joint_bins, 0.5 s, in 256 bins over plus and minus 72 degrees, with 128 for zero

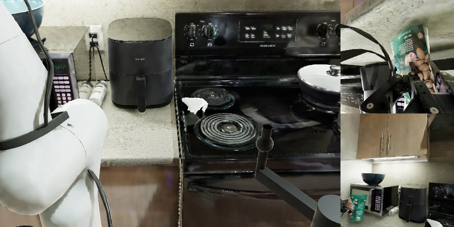R joints 70 26 -20 -126 -69 125 147, 480 289 91, 67 -51 -54, 62 78 4, 26. Camera -500 -155 697, 86 -7 -51, -8 -100 0

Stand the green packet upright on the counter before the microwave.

128 128 128 128 129 128 128 0
